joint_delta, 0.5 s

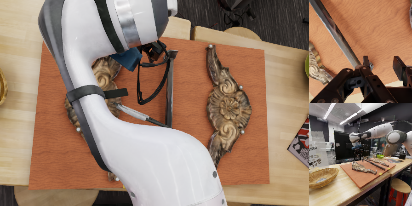R joints 19 33 -10 -63 -12 83 52, 655 61 145, -19 -34 -92, 65 66 -38, 44. Camera 449 193 732, 12 -24 -96, -5 -97 24

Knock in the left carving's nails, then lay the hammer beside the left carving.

R551468493404314538355501
